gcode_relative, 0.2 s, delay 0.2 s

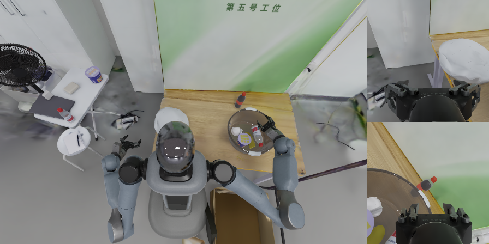R 417 -567 281, 87 6 -49, 44 -57 70, 57. L 305 328 143, 79 -23 -57, -26 -96 2, 103. Camera -176 -24 1310, 47 0 -88, 3 -100 2

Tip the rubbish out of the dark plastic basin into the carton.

T1 G91 G1 X-47.9 Y-12.8 Z-18.3 A-12.0 B5.9 C4.7 S55.7
